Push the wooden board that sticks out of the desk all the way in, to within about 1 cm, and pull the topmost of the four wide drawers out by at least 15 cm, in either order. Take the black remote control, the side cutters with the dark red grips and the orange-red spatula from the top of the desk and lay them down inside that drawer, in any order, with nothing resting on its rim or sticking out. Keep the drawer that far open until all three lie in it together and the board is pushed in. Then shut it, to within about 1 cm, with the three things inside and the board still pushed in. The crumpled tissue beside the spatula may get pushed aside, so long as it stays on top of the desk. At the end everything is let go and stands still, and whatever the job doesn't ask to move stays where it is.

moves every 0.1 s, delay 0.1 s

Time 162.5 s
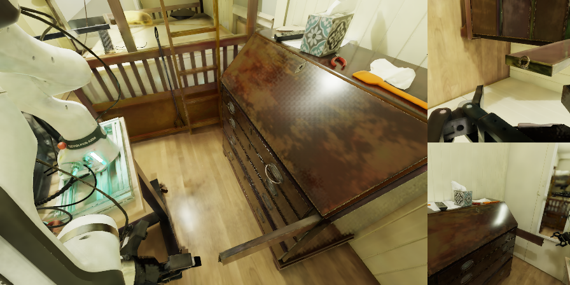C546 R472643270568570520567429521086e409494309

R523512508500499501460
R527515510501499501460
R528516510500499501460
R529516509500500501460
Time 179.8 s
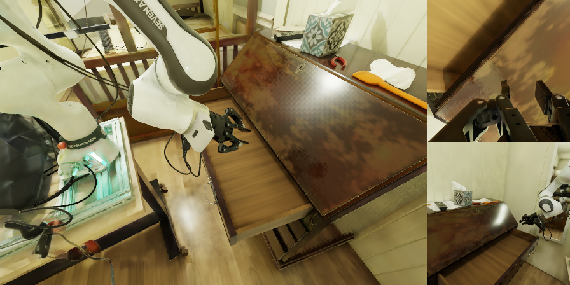C546 R519594350576560524519444581036e404467355

R579467521481492488500
R581471521481492488500
R582473521481492488500
R583474520481492489500
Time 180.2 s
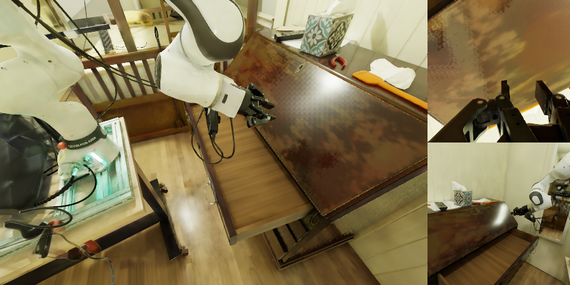C546 R540578360583552522501459591036e408469358

R584474518481492489500
R585474518481493489500
R584475517481493489500
R582476517482494489500
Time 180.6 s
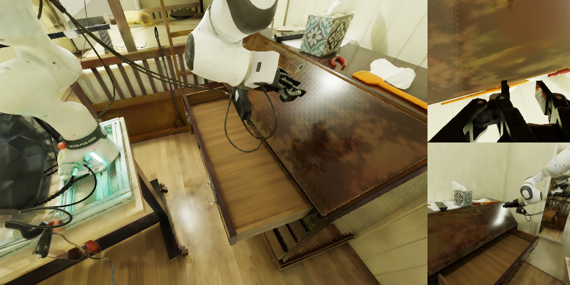C546 R561565370587543524484478596036e417474360

R573482513484495491500
R564488509486496492500
R549497502490498495500
R537503496492500497500
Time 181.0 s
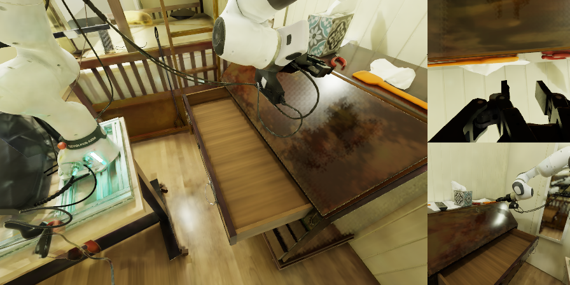C546 R578555378590536526475495597036e425480363

R525509492495501500500
R518511490497502501500
R513511490498503501500
R511511491499503502500
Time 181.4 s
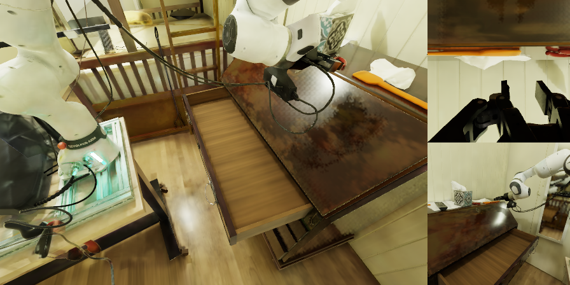C546 R583554379590535526473500596036e429484364

R510511491499503502500
R509511491499503502500
R509510493
R507508495
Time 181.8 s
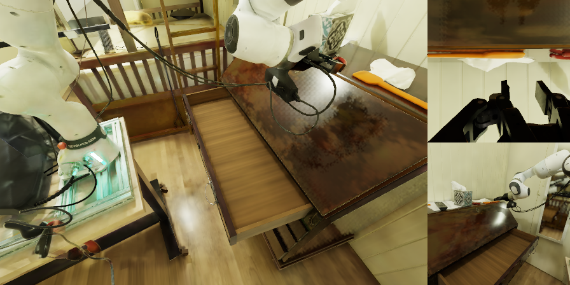C546 R585555377590536524474501597036e430485364

R504504497
hold
R500497500
R498496500
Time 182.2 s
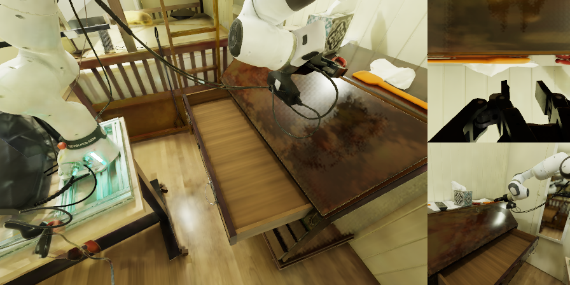C546 R586557376590536523475501597036e432487364

R498497501
R497499500
R497499500
R497499500
R497499500
R497499500
R497499500
R497499500501500500464
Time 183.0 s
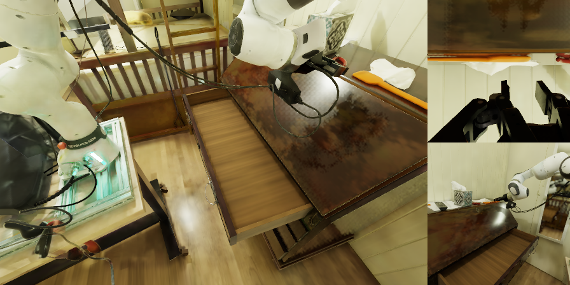C546 R587557376590536523475501597036e432487364

R497499500501500500464
R497500500501500500467
R497500500501499500477
R509503503500498500487
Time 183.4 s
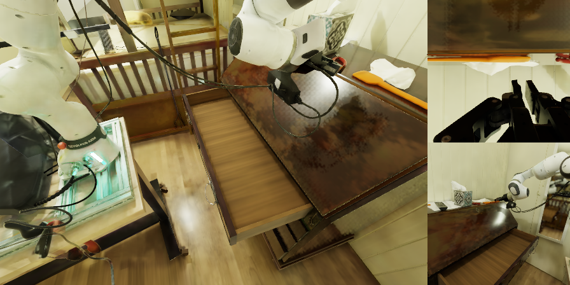C546 R586557376590537523475501597007e432487364

R521506506500497500500
R534510509500496501500
R545515511501496501500
R553519509501497501500
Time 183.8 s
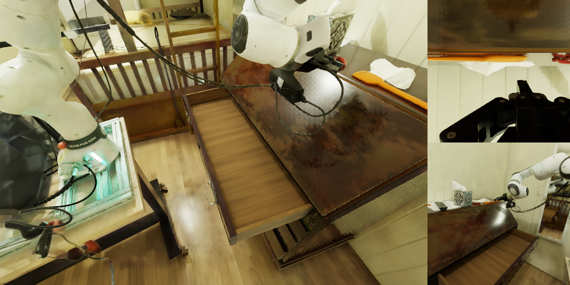C546 R589556379589538526471501596000e434489364

R557522505501498501500
R554522501501499500500
R549522499
R538521499
